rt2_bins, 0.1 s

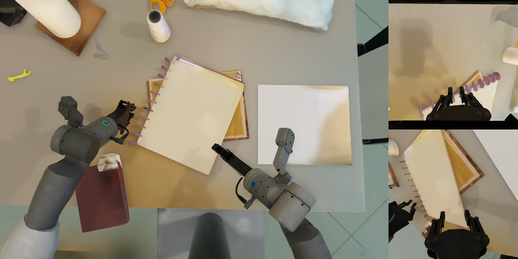R 308 -35 55, 42 49 -76, -50 -58 -64, 45. L 423 212 41, 41 -18 -89, 83 -34 45, 17. Camera 295 -4 861, 9 5 -99, 0 -100 -5

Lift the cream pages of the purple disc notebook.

0 128 128 128 128 128 128 98 128 127 128 128 128 128 199
